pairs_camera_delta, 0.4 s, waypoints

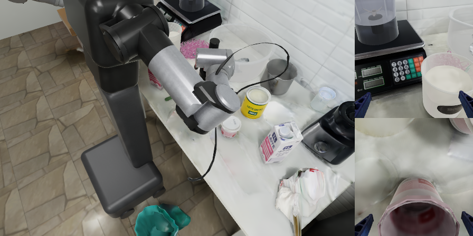R 116 -39 998, 4 57 82, -11 82 -56, 103. L -186 -544 1157, 92 -11 38, 32 78 -55, 103. Camera 858, 0 -57 -82

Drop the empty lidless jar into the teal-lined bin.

R: position x=+0 y=+5 z=+7 rotation rx=+0.0 ry=+0.1 rz=+0.3 grip=-56
